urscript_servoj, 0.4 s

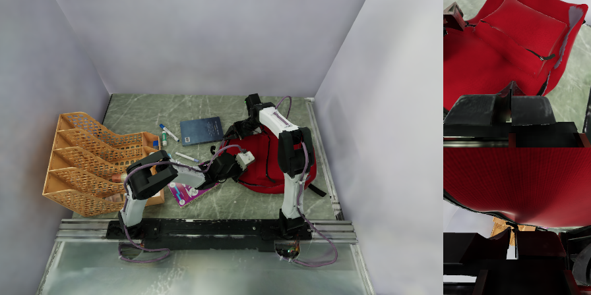R joints 16 119 94 -51 -33 80, 384 -66 110, 3 57 -82, -86 -40 -32, 9. L joints -62 116 57 36 0 1, 254 -153 56, 45 -81 -39, -88 -48 0, 0. Camera -185 -18 960, 52 -2 -85, 0 -100 3
servoj([0.2792, 2.0849, 1.6406, -0.8964, -0.5758, 1.3936]) # right
rq_move(228) # right
servoj([-1.0857, 2.0250, 0.9901, 0.6325, -0.0012, 0.0192]) # left
rq_move(255) # left

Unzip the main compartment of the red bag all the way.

servoj([0.3217, 2.0331, 1.5735, -0.8532, -0.5043, 1.4621]) # right
rq_move(255) # right
servoj([-1.0856, 2.0427, 0.9824, 0.5609, -0.0007, 0.0153]) # left
